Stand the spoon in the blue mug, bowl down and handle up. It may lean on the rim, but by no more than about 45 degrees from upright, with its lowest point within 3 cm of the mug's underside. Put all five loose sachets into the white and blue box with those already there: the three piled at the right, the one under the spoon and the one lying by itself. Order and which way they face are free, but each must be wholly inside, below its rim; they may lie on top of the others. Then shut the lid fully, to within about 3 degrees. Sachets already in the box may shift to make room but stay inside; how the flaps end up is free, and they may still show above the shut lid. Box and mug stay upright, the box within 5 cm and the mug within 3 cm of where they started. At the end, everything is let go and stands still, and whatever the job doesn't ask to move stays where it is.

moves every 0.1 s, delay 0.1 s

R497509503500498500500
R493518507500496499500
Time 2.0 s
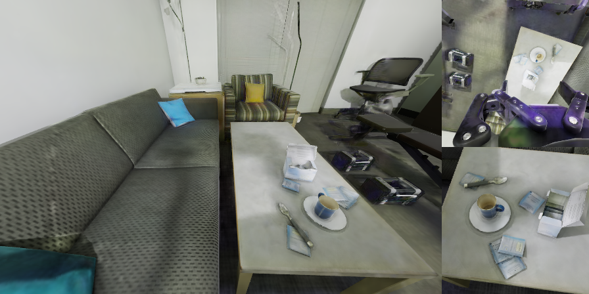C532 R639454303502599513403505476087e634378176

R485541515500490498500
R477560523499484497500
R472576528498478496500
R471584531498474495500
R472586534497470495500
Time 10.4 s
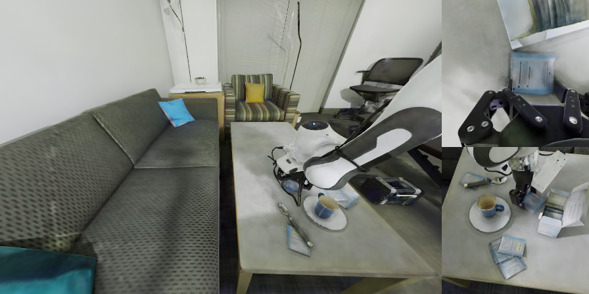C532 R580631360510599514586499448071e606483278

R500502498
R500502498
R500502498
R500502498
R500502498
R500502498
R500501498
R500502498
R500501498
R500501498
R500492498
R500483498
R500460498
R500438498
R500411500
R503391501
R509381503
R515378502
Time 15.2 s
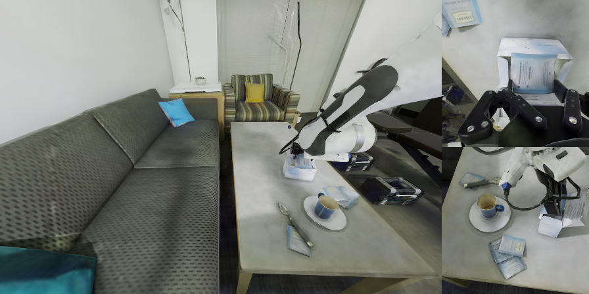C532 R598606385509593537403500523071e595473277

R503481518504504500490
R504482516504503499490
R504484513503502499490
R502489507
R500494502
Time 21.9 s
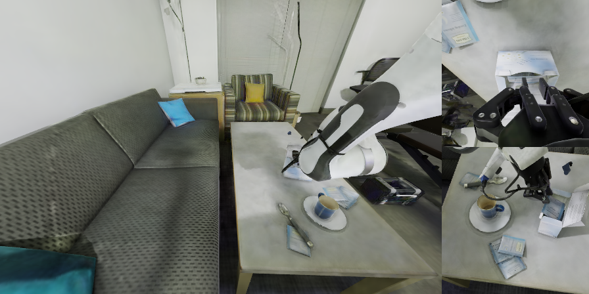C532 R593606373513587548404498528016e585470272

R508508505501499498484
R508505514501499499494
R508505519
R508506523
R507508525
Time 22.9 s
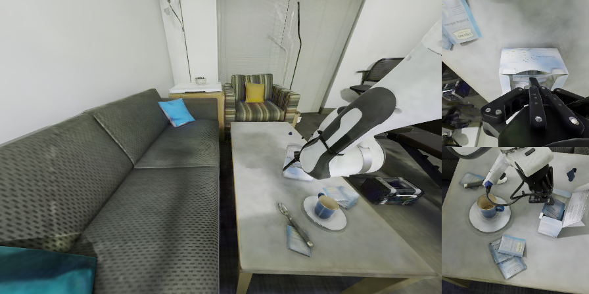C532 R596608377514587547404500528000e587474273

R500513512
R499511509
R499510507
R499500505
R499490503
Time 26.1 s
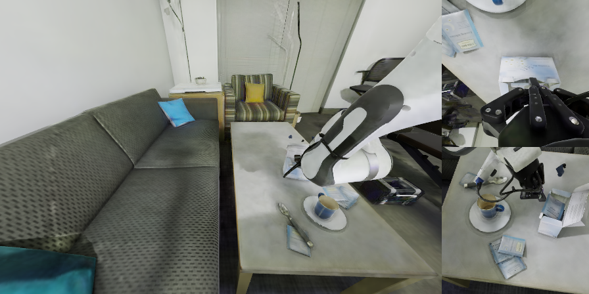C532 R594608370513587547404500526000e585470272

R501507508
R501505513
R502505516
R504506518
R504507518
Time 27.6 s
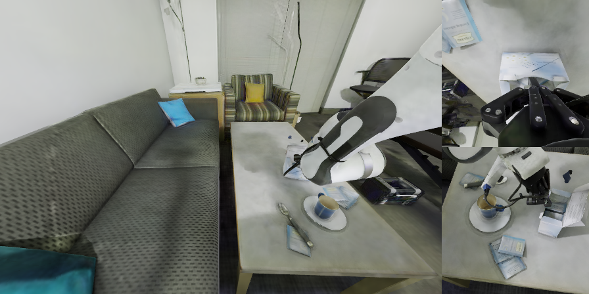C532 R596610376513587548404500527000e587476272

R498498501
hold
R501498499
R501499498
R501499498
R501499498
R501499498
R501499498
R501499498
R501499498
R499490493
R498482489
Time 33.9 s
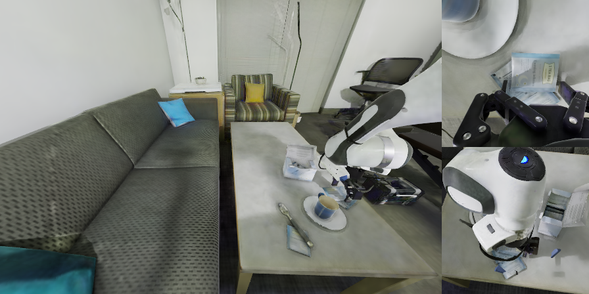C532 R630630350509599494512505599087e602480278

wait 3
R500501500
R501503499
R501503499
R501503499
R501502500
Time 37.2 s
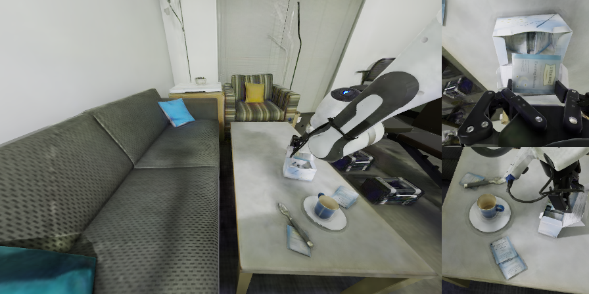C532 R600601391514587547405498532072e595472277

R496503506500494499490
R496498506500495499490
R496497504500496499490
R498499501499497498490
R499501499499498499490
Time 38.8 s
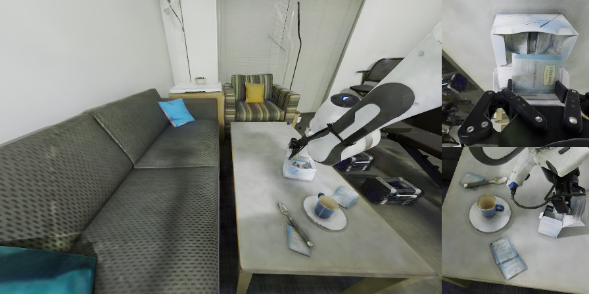C532 R599602393513587548404499527072e597476277

R498509493
R497514489
R497518487
R496517488
R495515490
R496508495
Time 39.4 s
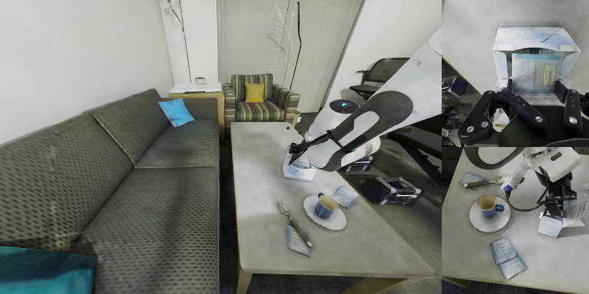C532 R598608388513588546404500527072e596478276

R497503499503500500490
R498499502503500500490
R499497503503500500490
R499497503503500500515
R500497502503500500515
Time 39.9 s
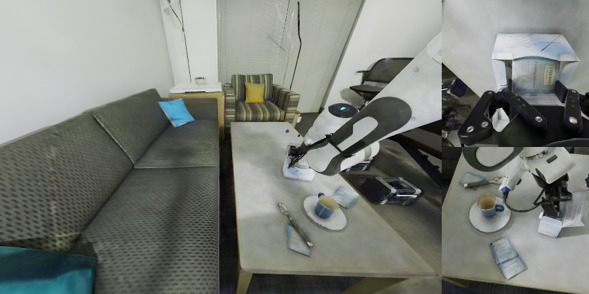C532 R597609387513588546404500527072e596480275

R500498502503500500515
R501499501502501500507
hold
hold
hold
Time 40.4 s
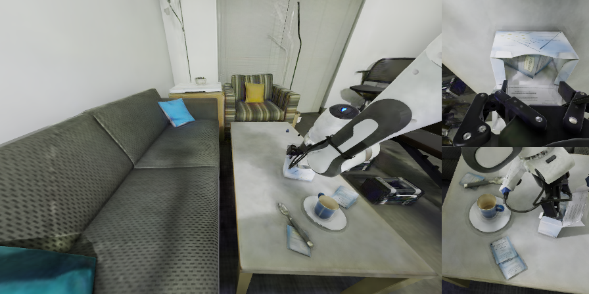C532 R597609388513587548404499527087e596480275

hold
hold
hold
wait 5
R499491495
R498483492
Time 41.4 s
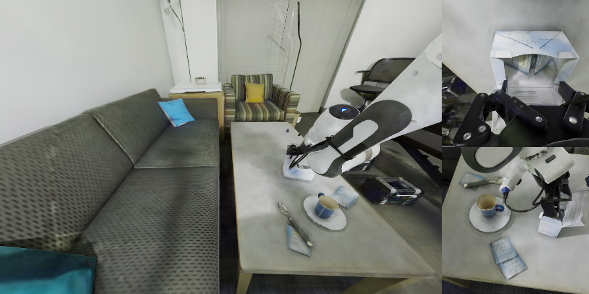C532 R598609388513587548404499527087e596478275

R504472482496494499500
R509463472491489498500
R523477454483479496500
R534493441477472496500
R540507433474466496500
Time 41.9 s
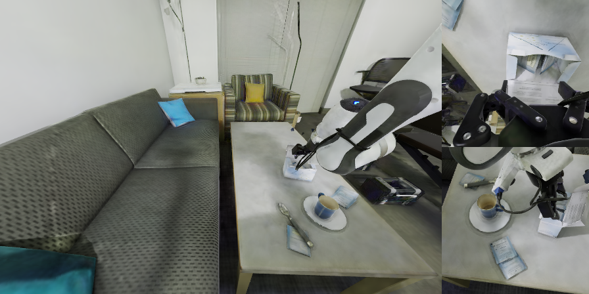C532 R604605379511590542401506514087e600468279

R542514430473463497500
R541517431473462497500
R537516434473463497500
R529516445477467498500
R521516455481472499500
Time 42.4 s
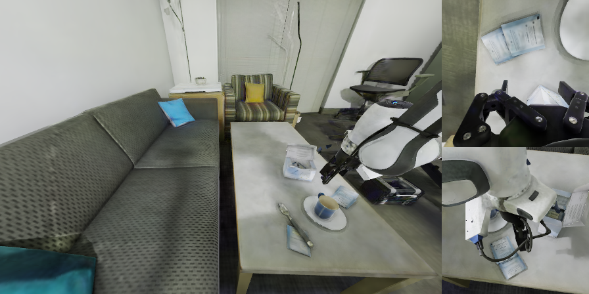C532 R623616355505599514405509471087e621459285

R508514473487479500500
R500514486491485500500
R494509496495490501500
R492505503497493501500
R493502507498495501500
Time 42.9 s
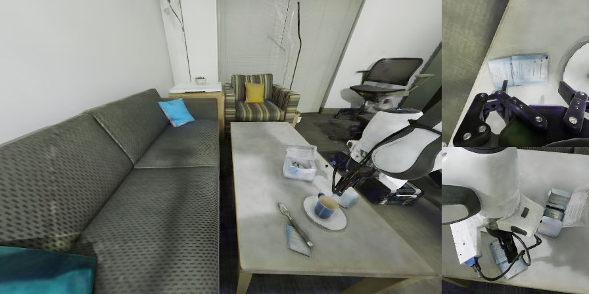C532 R627621346505600503410506456087e628460285

R495500508499495501500
R496499508499496501500
R496499508499496501500
R497499507499497501500
R498500505
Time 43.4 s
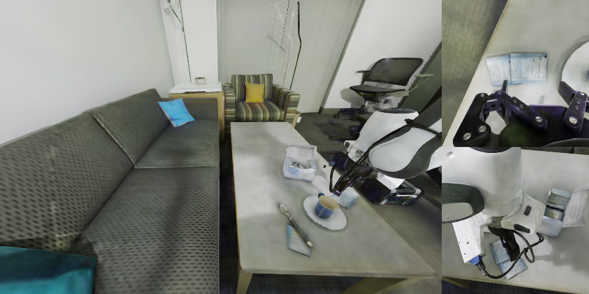C532 R625620347505600502412505453087e628461285

R500501502
hold
hold
hold
hold
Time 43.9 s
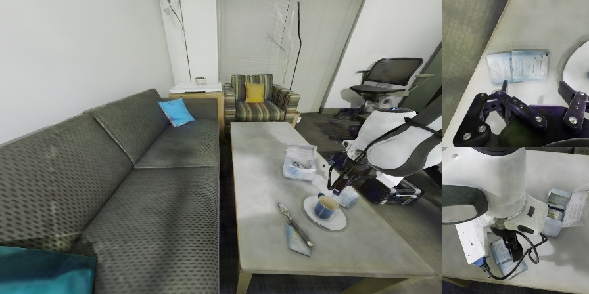C532 R626621347504600502412504452087e629462285

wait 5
R500508501
R501517502
R501526503
R501533503
R501532504
R501528504
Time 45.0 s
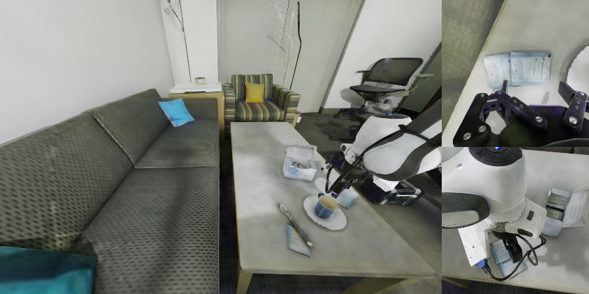C532 R626627347504600502412505452087e629467285

R500519505
R500511505
R499506504
R499503503
R499502502
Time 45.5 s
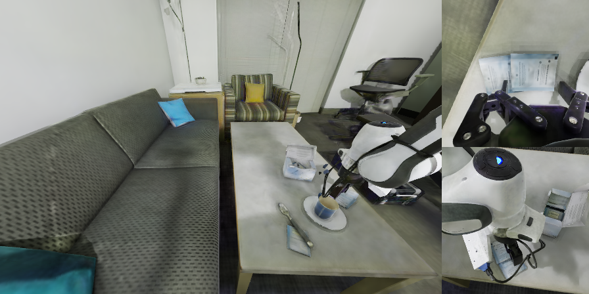C532 R626632348505600502412505452087e629473283

R499502501
hold
hold
R500500499500500501474
R500499499500500501474
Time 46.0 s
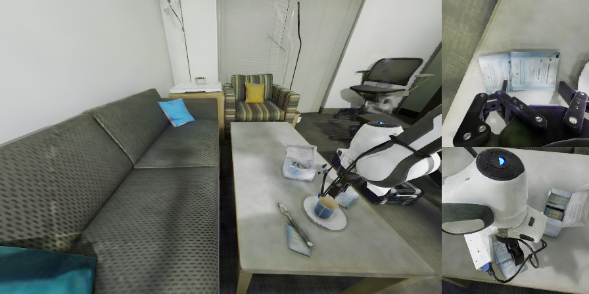C532 R626632349505600502413505452085e629474283

R500498499500500501477
R503500497500501500487
R503492496500500500489
R503483496500500500489
R498466504503504500489
R493450511505507501490
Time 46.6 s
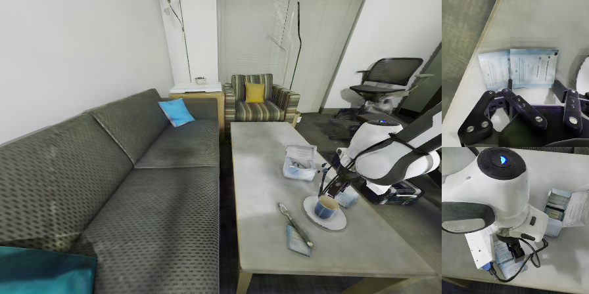C532 R625630350503600502412504452072e629471284

R481437528509513501490
R471431540512519502490
R462430547515524502490
R460432550517527502490
R461435550518529502490
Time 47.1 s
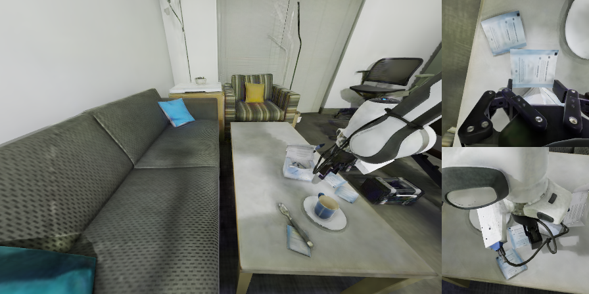C532 R615610368501598517404506472072e622461285

R463438551519530502490
R466448552521532503490
R467457556523534504490
R475487546521530503490
R481516536520526503490
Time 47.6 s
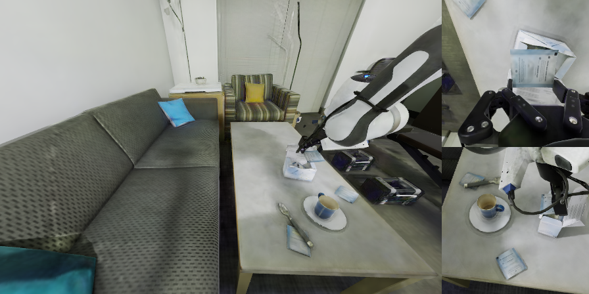C532 R601593387508592537401504511072e605460282

R491531523516517502490
R498535516512511501490
R501522514509506501490
R502506516508504501490
R501494517507502501490
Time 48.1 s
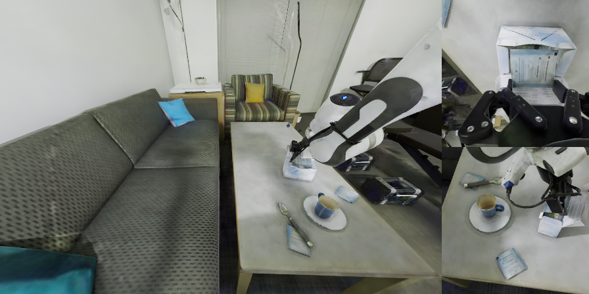C532 R599605389513589544403502526072e597473278

R500489515506502501490
R500489512505502501490
R501491510504502501490
R502494507503502500490
R501497503
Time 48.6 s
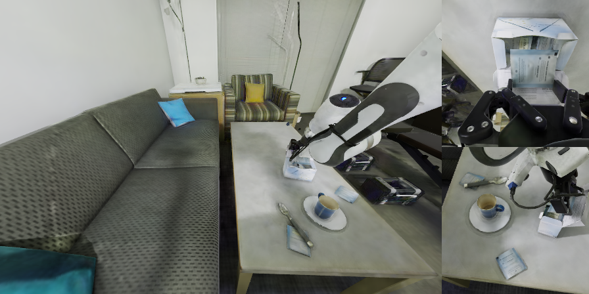C532 R599603392513587547404500527072e597475277

hold
hold
hold
hold
hold
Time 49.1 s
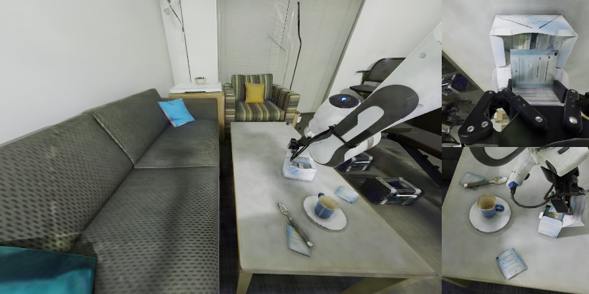C532 R598603392514587548404500528072e597476277

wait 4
R499506495
R498513491
R497519488
R496522486
R497517491
R498510496
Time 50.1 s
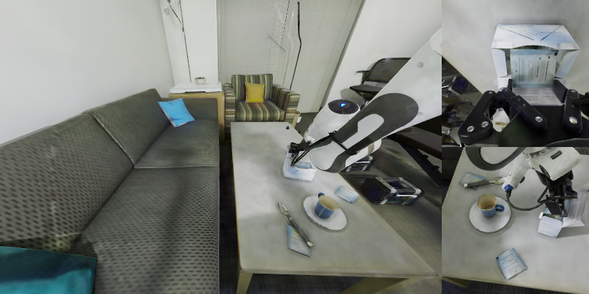C532 R598608388514587547404500528072e596478276

R499503501
R499500503
R499499503501500501516
R499500502501500501516
R499500501501500501516
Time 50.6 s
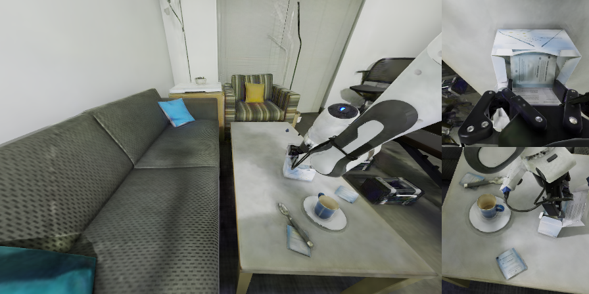C532 R598609388514587548404500527080e596480275

R500501501500500500507
hold
hold
hold
hold
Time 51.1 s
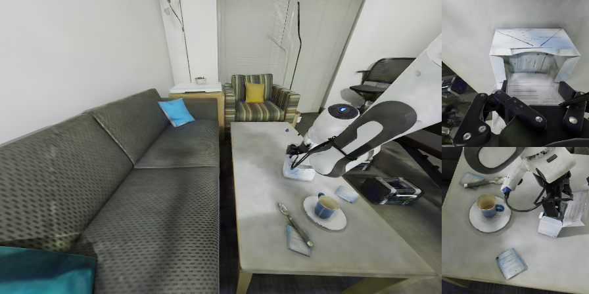C532 R598609388513586548404499528087e596480275

hold
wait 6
R499490496
R498480492
R502459486496492499500
R506441479491485499500
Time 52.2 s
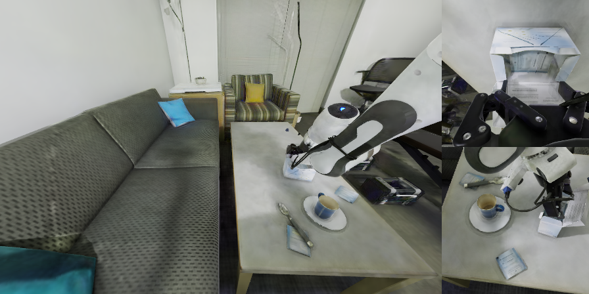C532 R598607389514586549404500527087e599476277

R524460462484475498500
R540484447478468498500
R552508435474462498500
R556524430473459498500
R552529431474458499500
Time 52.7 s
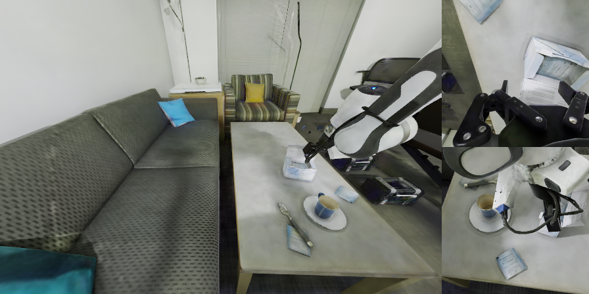C532 R617605376505596529401508491087e616461284

R547529435475458500500
R534528445479463500500
R525528456484468501500
R507527472490476501500
R494526486494483501500
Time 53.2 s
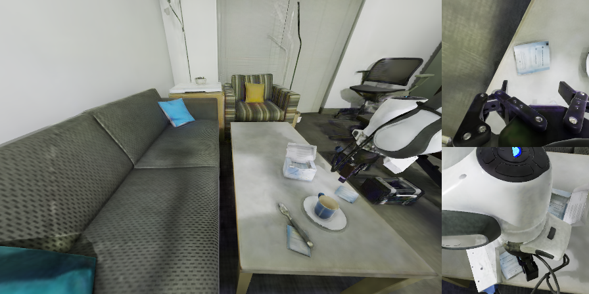C532 R638617355500600502412501452087e640461284

R486517497497489501500
R483509503499492501500
R485503505500494501500
R487499505501495501500
R488498503501496500500
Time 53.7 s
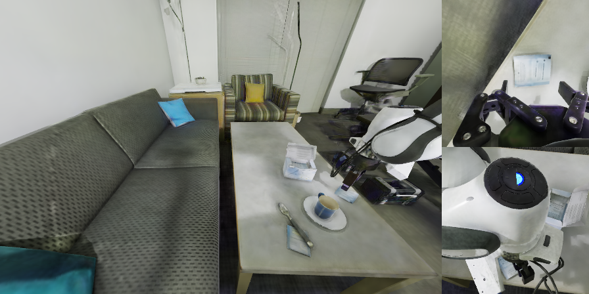C532 R638621354500600499416499446087e642466283

R488498502501496500500
R489499501500497501500
R493499500
R497500500
hold
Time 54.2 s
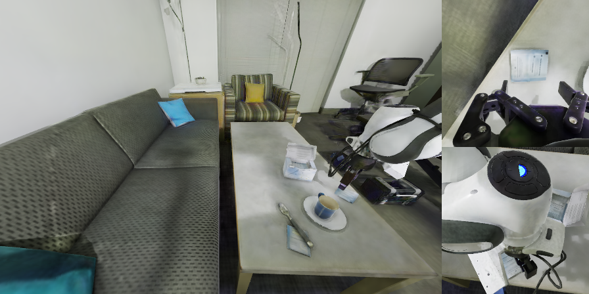C532 R634621355499600499418499443087e641467283

hold
hold
R501509500500499500500
R501518501500498500500
R501527501501497500500
R500533502501497500500
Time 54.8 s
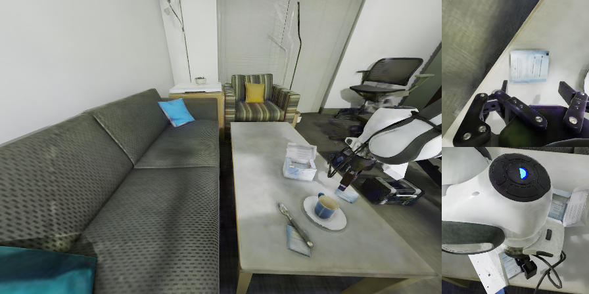C532 R635624354499600499418499442087e641470283

R499531503
R499526504
R499517506
R499509507
R498503506
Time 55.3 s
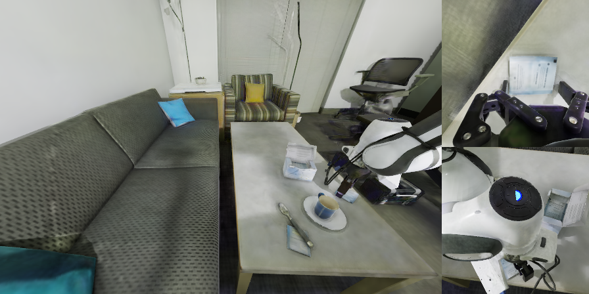C532 R635633354499600499419499441087e641478281

R498500505
R497500504
R497500503
R497500502
R498501500
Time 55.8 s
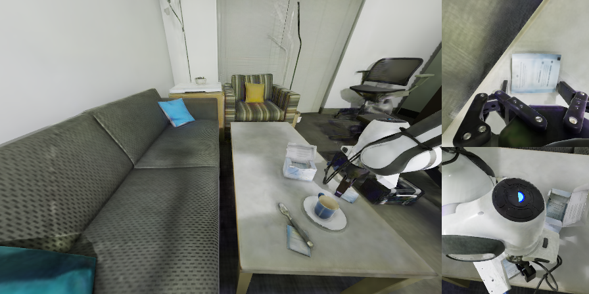C532 R635632355499600500419499441087e640480281

R499500500500500500474
R500500499500500500474
R501499500500500500476
R500500500500500500486
R500500500500500500489
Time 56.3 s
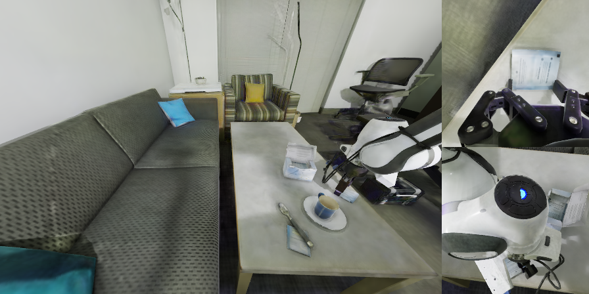C532 R635632356500600500420500440072e640479281

R500500500500500500489
R500500500500500500489
R500491500
R500482500
R498461502503505501490
R496440503505509501490
R480430515509517502490
R467426524511524502490
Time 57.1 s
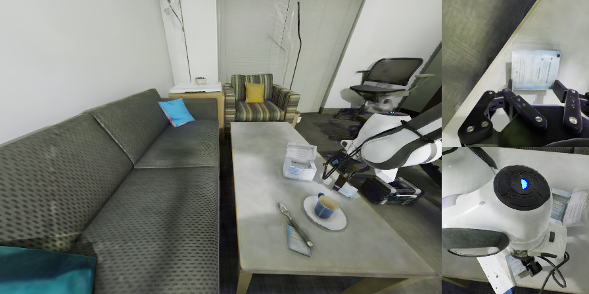C532 R633623362498600506417502444072e638472283

R454428531513529503490
R447433535515533503490
R446437537517535503490
R449440539518537503490
R453450540520539504490
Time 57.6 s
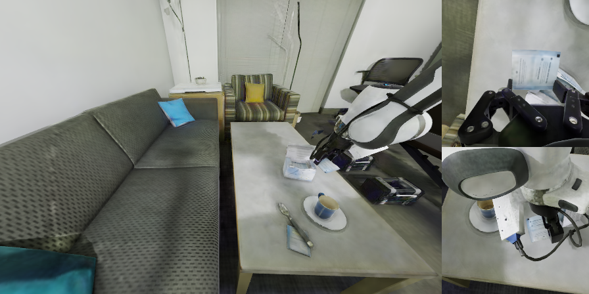C532 R611601379500596526403505478072e622459285

R457459542522540504490
R471489533520536504490
R482516527519532504490
R497531519515522503490
R508536514512515502490
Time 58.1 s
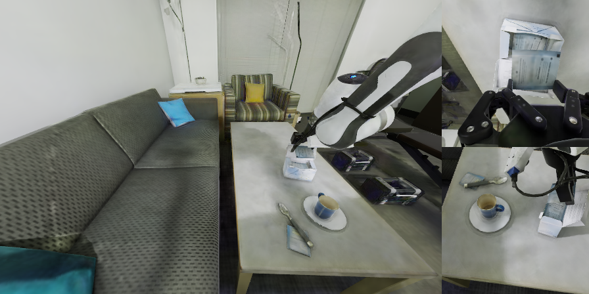C532 R595596389511590542402503519072e599462280

R514525513509509502490
R515510514507506502490
R513499515506505502490
R511493514505504502490
R511492511504504502490
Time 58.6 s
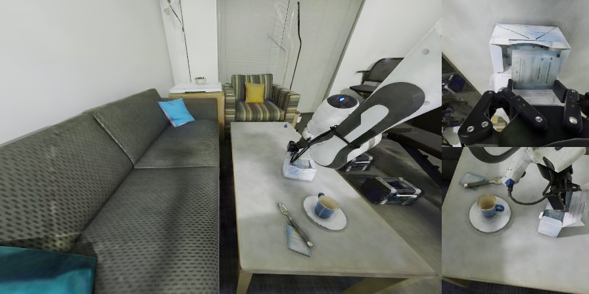C532 R596603390513588546403502523072e596474277

R512494508503504502490
R512496506503504502490
R509498503502503501490
R504499501
hold
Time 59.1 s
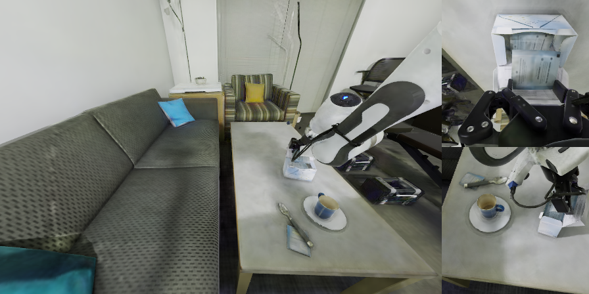C532 R599602392513587548404499527072e598474278

R497501498
R497500498
R498500498
hold
hold
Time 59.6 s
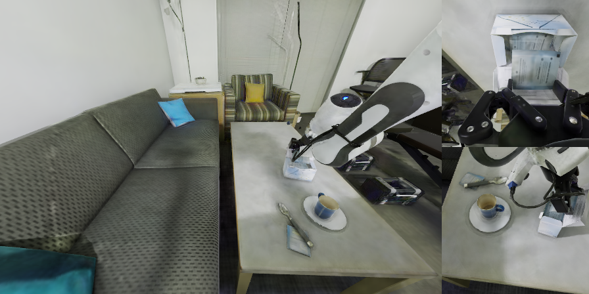C532 R598602392513587548404499527072e597474278

hold
hold
hold
hold
hold
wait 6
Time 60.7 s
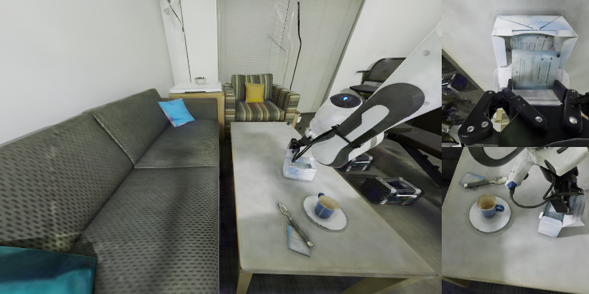C532 R599602392513587548404500527072e597475277

R499503497
R498508495
R497514491
R497519489
R497519489
R498518491
R499512495
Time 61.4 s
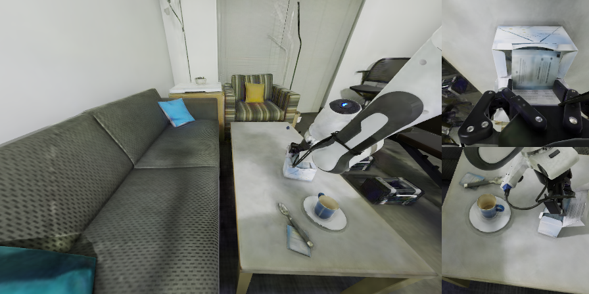C532 R598607387513587548404500527072e596477276

R499507499
R499503502
R499502503
R498502503500499500516
R498502503500499500516
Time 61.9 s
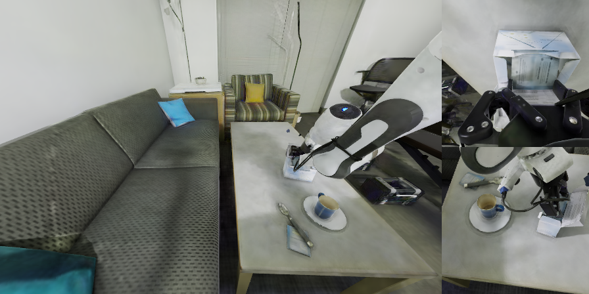C532 R598608387514587548404500527072e596478276

R498502503500499500516
R498502502500499500507
R499502502
R500502501
R501501501
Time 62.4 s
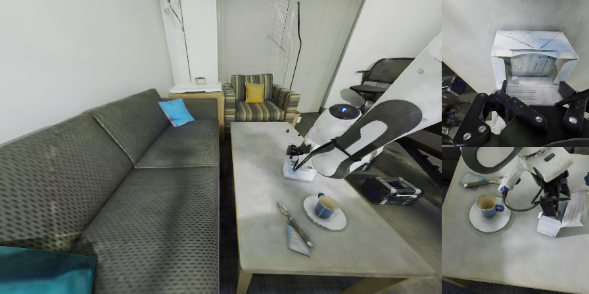C532 R597609387513587548404500527087e596479276

hold
hold
hold
hold
hold
